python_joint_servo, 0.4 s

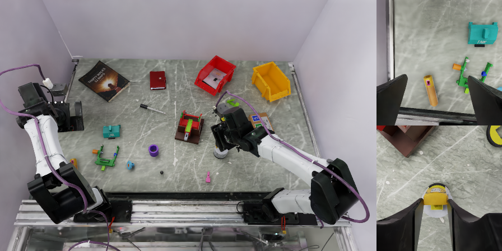R joints 35 73 44 -22 2 3, 256 -130 88, 53 33 -78, 52 -85 -1, 37. L joints 31 73 65 -50 13 21, 264 432 169, 56 6 -82, 11 -99 0, 90. Camera -200 28 953, 52 -3 -85, 0 -100 3
right.servo_j([0.615, 1.277, 0.764, -0.387, 0.035, 0.054])
right.gripper.move(0.037)
left.servo_j([0.547, 1.266, 1.129, -0.877, 0.231, 0.375])
left.gripper.move(0.090)

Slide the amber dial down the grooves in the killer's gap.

right.servo_j([0.615, 1.289, 0.768, -0.391, 0.036, 0.054])
right.gripper.move(0.000)
